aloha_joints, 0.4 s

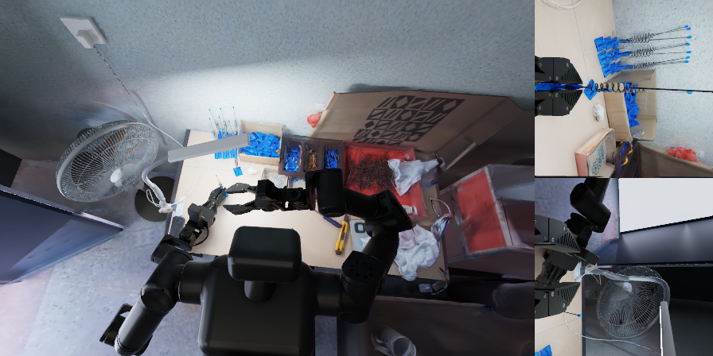R joints -48 -38 41 -144 -85 62 -3, 259 127 302, 3 89 -46, 100 -4 -1, 45. L joints 46 30 3 -131 20 7 -4, 358 195 62, 88 -34 -35, -36 -93 0, 8. Camera 37 -10 1157, 34 1 -94, 6 -100 1
[0.801, 0.519, 0.061, -2.284, 0.343, 0.124, -0.067, 0.07, -0.843, -0.656, 0.716, -2.513, -1.475, 1.075, -0.054, 0.41]

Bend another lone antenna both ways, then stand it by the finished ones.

[0.587, 0.466, -0.007, -2.241, 0.350, 0.278, 0.029, 0.00, -0.843, -0.659, 0.716, -2.514, -1.476, 1.074, -0.054, 0.41]
